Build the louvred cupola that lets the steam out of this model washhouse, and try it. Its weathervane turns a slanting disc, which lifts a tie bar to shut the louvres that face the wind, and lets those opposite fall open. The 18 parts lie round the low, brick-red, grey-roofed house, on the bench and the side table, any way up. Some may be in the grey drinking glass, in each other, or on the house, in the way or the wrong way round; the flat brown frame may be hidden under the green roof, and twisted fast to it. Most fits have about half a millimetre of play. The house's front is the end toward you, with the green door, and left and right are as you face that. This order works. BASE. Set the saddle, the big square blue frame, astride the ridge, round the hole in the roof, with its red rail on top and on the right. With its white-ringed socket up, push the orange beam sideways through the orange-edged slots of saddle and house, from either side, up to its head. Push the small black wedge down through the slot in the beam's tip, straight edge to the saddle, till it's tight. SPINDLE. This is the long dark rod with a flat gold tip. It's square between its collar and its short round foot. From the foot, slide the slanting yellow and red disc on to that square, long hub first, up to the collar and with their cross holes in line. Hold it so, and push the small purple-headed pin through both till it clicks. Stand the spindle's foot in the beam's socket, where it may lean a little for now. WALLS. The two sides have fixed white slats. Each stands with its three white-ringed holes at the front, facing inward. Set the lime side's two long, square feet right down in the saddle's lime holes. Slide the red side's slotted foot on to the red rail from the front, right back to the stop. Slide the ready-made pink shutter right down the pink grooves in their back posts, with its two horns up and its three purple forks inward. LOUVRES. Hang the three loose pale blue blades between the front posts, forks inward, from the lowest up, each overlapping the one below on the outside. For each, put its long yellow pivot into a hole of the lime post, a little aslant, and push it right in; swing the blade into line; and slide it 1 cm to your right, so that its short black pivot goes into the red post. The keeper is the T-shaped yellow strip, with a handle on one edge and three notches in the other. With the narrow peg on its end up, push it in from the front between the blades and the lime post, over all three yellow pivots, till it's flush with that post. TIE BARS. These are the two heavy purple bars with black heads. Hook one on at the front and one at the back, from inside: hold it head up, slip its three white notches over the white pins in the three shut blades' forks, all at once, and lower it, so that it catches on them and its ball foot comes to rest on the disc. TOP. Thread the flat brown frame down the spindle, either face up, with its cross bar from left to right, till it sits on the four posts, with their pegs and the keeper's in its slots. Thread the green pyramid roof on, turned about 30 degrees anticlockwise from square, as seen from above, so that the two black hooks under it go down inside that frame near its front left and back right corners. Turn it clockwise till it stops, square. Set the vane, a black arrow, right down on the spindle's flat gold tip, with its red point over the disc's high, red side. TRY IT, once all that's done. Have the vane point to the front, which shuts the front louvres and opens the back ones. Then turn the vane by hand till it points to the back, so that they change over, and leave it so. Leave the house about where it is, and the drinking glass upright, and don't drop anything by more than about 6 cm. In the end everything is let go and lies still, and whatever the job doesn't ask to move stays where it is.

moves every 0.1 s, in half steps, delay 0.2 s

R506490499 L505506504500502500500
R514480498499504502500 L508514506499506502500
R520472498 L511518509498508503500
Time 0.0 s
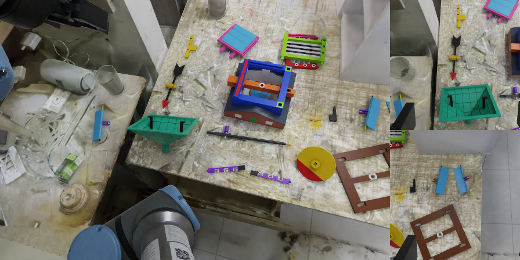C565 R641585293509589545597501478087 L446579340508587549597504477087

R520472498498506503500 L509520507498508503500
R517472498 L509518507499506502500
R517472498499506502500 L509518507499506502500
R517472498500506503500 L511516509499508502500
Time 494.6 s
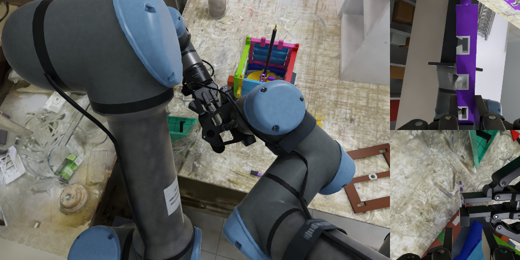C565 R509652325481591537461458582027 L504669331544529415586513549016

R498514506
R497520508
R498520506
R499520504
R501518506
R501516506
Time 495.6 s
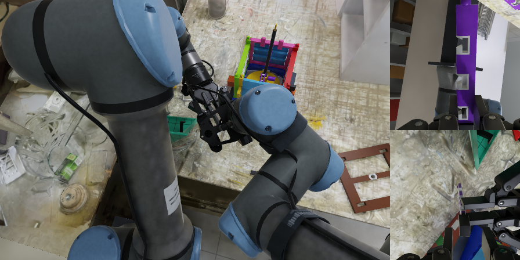C565 R508657327481591537461458582027 L504669331544529415586513549016

R500510503
R502508501
R502508501
R502508501
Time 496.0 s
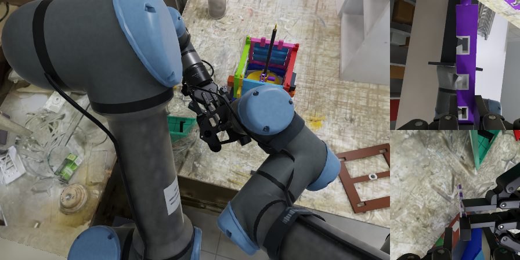C565 R508659328481591537461458582027 L504669331544529415586513549016

R502508501
R502508501
R502508501
R502508501
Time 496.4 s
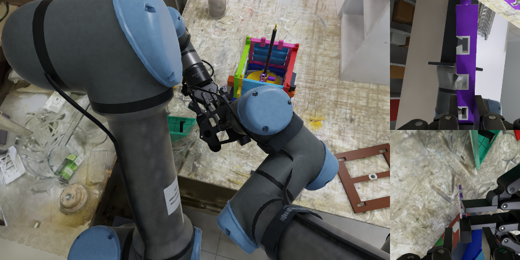C565 R507660328481591537461458582027 L504669331544529415586513549016

R502506501
R502506501
R502506501
R502506501
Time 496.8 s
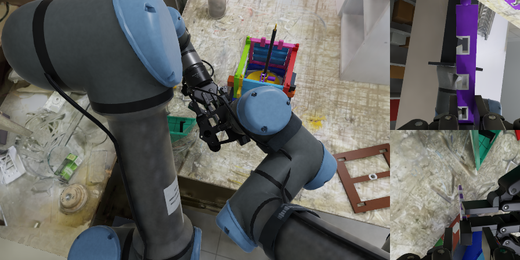C565 R507661328481591537461458582027 L504669331544529415586513549016

R502506501
R503506500
R501504498
R501504498497500500493
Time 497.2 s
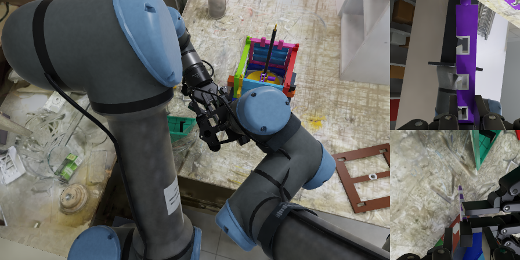C565 R507662329481591537461458582027 L504669331544529415586513549016

R501502498497500500493
R503502500498500499473
R503500500500500500480
R500500500500500500480
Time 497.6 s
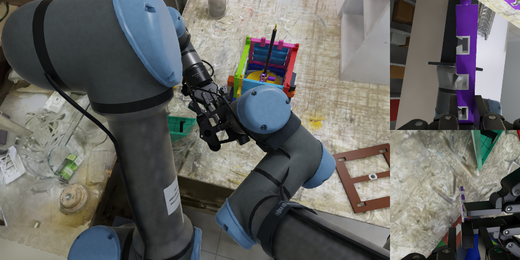C565 R507662329481591536461459583020 L504669331544529415586513549016

R498500499500500500489
R498500499500500500489
R500500500500500500489
hold
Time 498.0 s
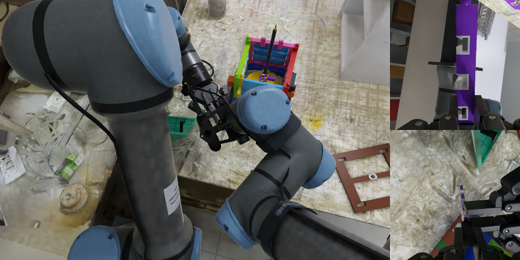C565 R508662329482591537461459582011 L504669331544529415586513549016

hold
L502500501501500498514
L502500501501500498512
L502500501500500500512
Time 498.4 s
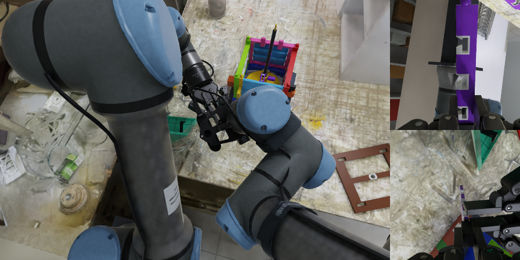C565 R507662329481591537461459582011 L504669331544528415586513549016

L499500502500500500506
hold
hold
hold
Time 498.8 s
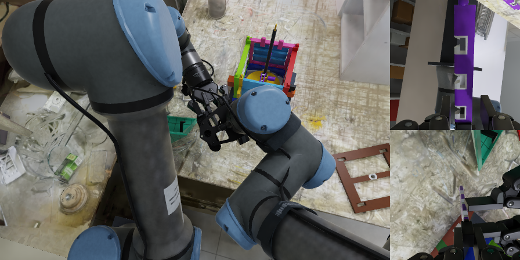C565 R507662329481591537461459582011 L504669331544529415586512549028

L495496509
L491494518
L486490527
L486490527
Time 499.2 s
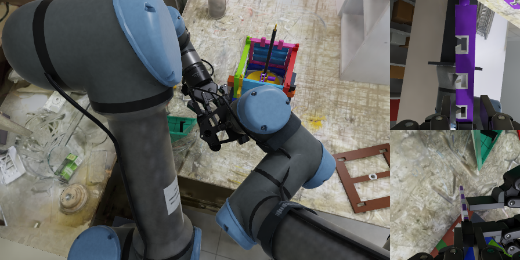C565 R507662329481591537461459582011 L503668332544528415586512549028

L487490526502502501500
L492490517508506493500
L497488508514512488500
L504486495521518481500
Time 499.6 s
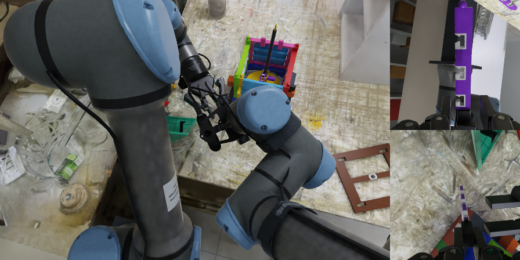C565 R507662329481591537461459582011 L501666337543529415587512548028

L509484489527520478500
R508492496497506500490 L508488486525518479500
R516484492496510502490 L507492488521516483500
R522478489495514503490 L505494491517514485500
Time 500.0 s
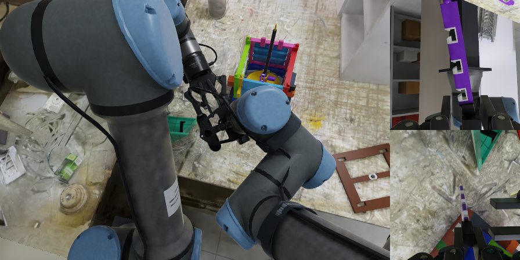C565 R508662329482591536462459583011 L502664335538537415592493538028

R517480491496510502490 L506494492514510488500
R519482489496512502490 L505496494513508490500
R519480492496514502490 L505498494512508492500
R522476492495516503490 L503498492513510490500
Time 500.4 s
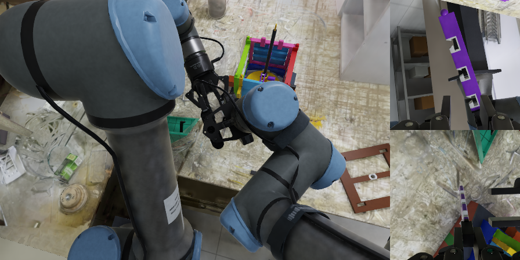C565 R511659327483592535469461587011 L503664334535541416594483530028

R523478493495516503490 L505498491512510489500
R521478493495514503490 L505498494512510489500
R519478495495516503490 L506498492513510490500
R519476495495516503490 L506498492514510488500
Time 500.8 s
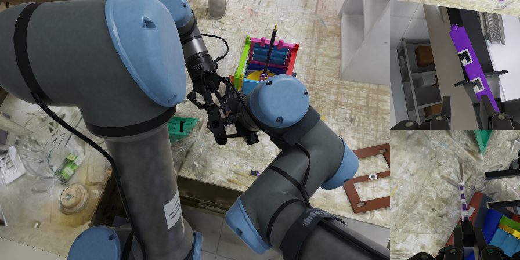C565 R516655325485593534479464591011 L503664332532545417594475523028

R522474495495518503490 L506498492514510488500
R524474496495518503490 L505500494514510488500
R515482497495512503490 L504498495511508493500
R514482498495512503490 L503500492512508492500
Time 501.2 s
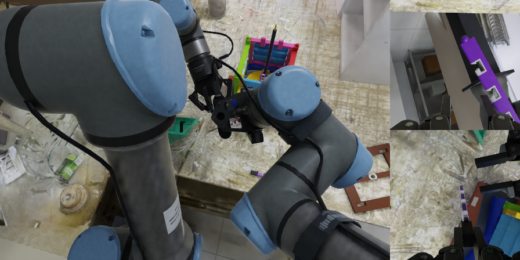C565 R520651324487594532489467594011 L504664331531550419593467515028

R517480498495516503490 L506500492512510489500
R523474500493520502490 L507500491516512487500
R521478499493518502490 L506500492516512487500
R522478502493518502490 L505502491516512487500
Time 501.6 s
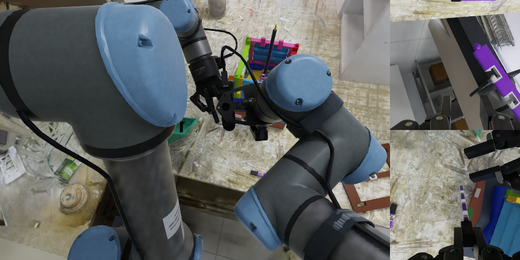C565 R523648324488595530499470595011 L505664330529554421591460507028

R522476502493522505490 L506504492516512487500
R523474503493522505490 L507504491517512485500
R519478502495518503490 L506502492514510488500
R519480502495518503490 L506502492516512487500
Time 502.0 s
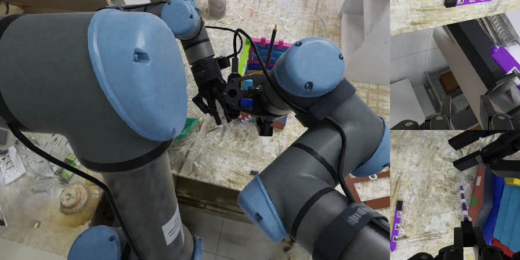C565 R528644324490596527513475596011 L506665328528559424588453496028

R519478505495520503490 L507504491516512487500
R522476505492524504490 L507504491518514484500
R516482505493518502490 L506502492513510490500
R516482505495518503490 L506504492514510488500
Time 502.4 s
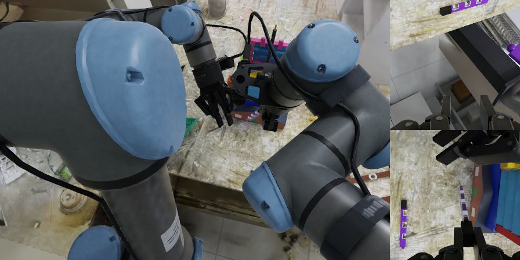C565 R531640325492597524525479594011 L507666327528564428583446484028

R519482508495520503490 L507506491516512487500
R523478510493524502490 L507508491518514484500
R515484507494518501490 L508504493513510490500
R514484508494518501490 L506506492514510488500
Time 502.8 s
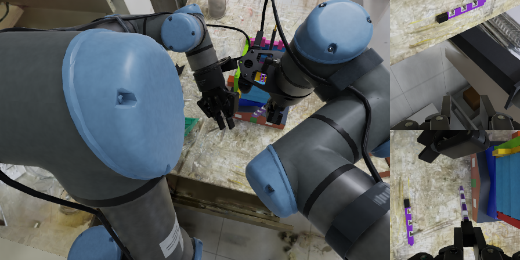C565 R535637327493597521538483591011 L508667325528568432577442473028

R515484510495520503490 L507508491516512487500
R520478516492526504490 L509510489519514482500
R514488508496516502490 L507506495512510489500
R511486512496516502490 L505506494514510488500
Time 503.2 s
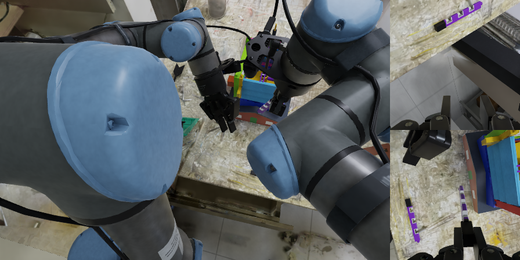C565 R538634328494598518549487586011 L509669324529572437569439462028

R513486513496518502490 L506510492516512487500
R518480519492526504490 L509514489521514483500
R518484519492526501490 L510514490518514484500
R518484522492526501490 L509514489518514484500
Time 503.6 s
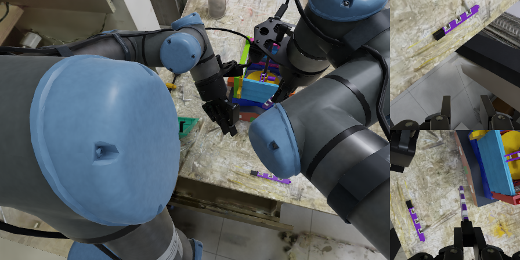C565 R541631331495599516560490580011 L510671322531575442561437452028

R517484521493526502490 L509514489519516482500
R512490514496518502490 L506508492514510488500
R509490515496516502490 L507510495513510490500
R509490520494518501490 L508512493514510488500
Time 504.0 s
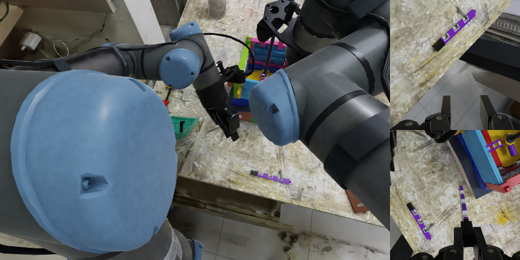C565 R544629335496599512572494569011 L511674320534578447550438440028

R513486526493526502490 L510518490518514484500
R509492517494518501490 L506510492514510488500
R509492517496516502490 L505512494513510490500
R508490522494518501490 L505512494514510488500
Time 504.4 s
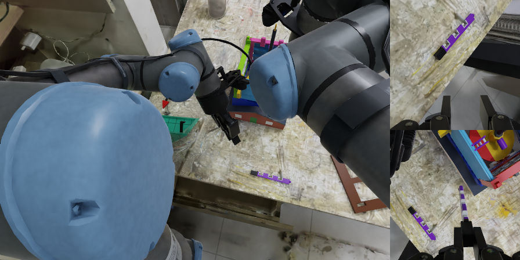C565 R546627338497600509580497560011 L512677319536580452541440431028

R512488527493524502490 L507518491518514484500
R507492521494518501490 L507512495513510487500
R507494521496518502490 L507512495512510489500
R507492523494518501490 L508514493514510488500
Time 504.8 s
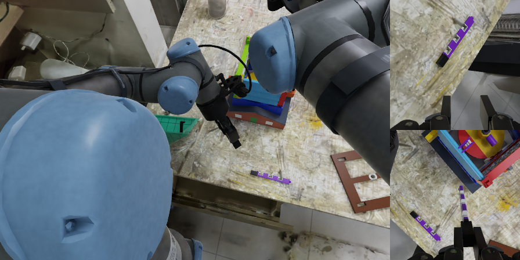C565 R548625342497600506586499550011 L513679317539581457531444423028

R509490530494522501490 L506520489517512485500
R507492523494518501490 L506516492514510488500
R506494525497518500490 L505514494514510488500
R506494525494518501490 L508516493514510488500
